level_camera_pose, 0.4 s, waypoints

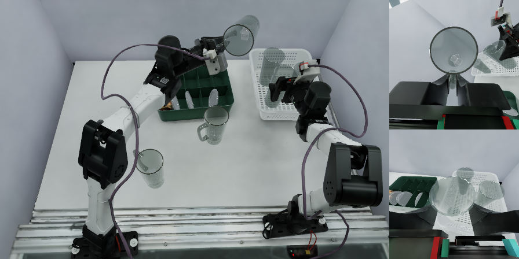R 311 726 656, -24 11 97, 97 6 23, 78. L 95 538 653, 90 -18 39, 36 81 -46, 13. Camera 928, 0 84 54, 100 -1 0
R578682414476511597597506523078 L524635413590482539536581454013

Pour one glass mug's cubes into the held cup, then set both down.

R570664409459506591591511540075 L524635413590482538536582455000
